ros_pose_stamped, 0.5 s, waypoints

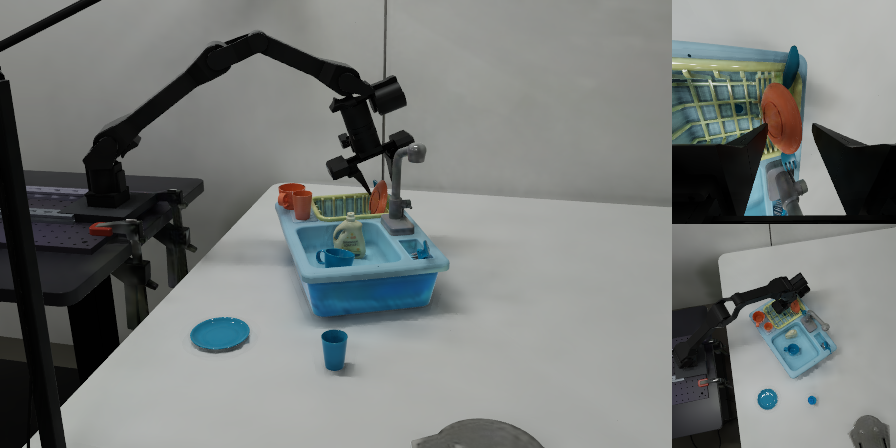R 524 201 147, 30 14 -94, 87 37 33, 52. Camera 695 -1136 590, -18 91 -37, 98 20 0
pose: {position: {x: 0.5243, y: 0.2009, z: 0.1469}, orientation: {x: 0.542, y: 0.823, z: 0.145, w: 0.089}}
gripper: {position: 0.0516}

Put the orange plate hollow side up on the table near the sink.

pose: {position: {x: 0.5253, y: 0.2009, z: 0.1427}, orientation: {x: 0.542, y: 0.823, z: 0.144, w: 0.089}}
gripper: {position: 0.0405}
